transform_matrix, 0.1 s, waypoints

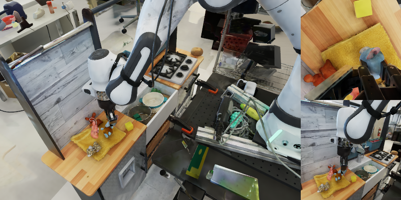R 585 254 205, 0 2 -100, -86 51 1, 22. Camera 103 625 926, 41 -57 -71, -81 -59 0
matrix: -0.514 -0.858 -0.001 0.585 -0.858 0.513 0.018 0.254 -0.016 0.010 -1.000 0.205; gripper: 0.022

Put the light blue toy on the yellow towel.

matrix: -0.516 -0.857 0.001 0.595 -0.857 0.516 -0.002 0.252 0.001 -0.002 -1.000 0.185; gripper: 0.000
